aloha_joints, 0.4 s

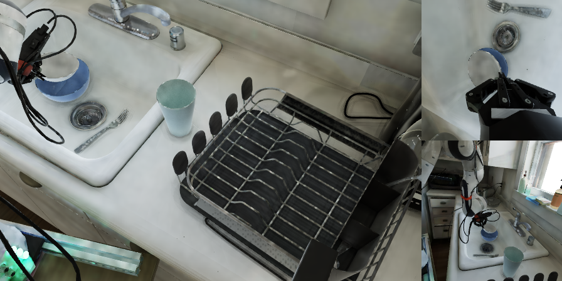R joints 0 29 14 -131 -87 163 22, 510 167 -51, 35 -10 -93, -90 25 -36, 4. Camera -128 -498 756, 54 13 -83, 23 -97 0
[0.007, 0.502, 0.246, -2.286, -1.517, 2.854, 0.390, 0.04]

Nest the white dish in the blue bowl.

[0.027, 0.538, 0.230, -2.237, -1.573, 2.852, 0.432, 0.00]
